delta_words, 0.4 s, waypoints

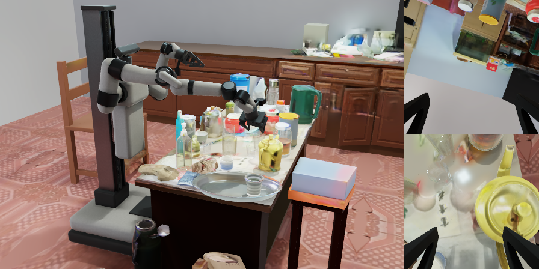R 239 605 1717, 27 86 42, 85 0 -53, 68. L -10 382 2100, 88 36 -31, 20 31 93, 89. Camera 786, 0 34 94, 100 0 0

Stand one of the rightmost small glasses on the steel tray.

R down 86 away 134 tipnear 3 ccw 16 tipleft 2 close 1 L close 1
